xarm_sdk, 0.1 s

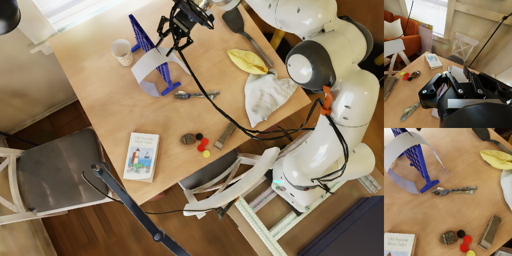R 629 148 309, -14 89 -43, 95 25 20, 45. Camera 161 366 1236, 19 -13 -97, -60 -80 -1
arm.set_servo_cartesian([628.7, 147.5, 309.3, 155.2, -61.9, 126.7])
arm.set_gripper_position(430)

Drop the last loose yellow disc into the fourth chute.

arm.set_servo_cartesian([564.8, 149.3, 295.2, 155.0, -53.2, 131.5])
arm.set_gripper_position(423)
